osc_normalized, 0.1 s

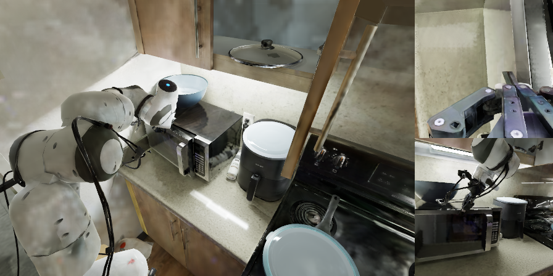R 614 325 268, 22 40 -89, 96 -24 13, 0. Camera -5 -322 883, 68 42 -61, 53 -85 0

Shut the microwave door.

[0.014, -0.004, 0.000, -0.003, -0.003, -0.004, 1.00]
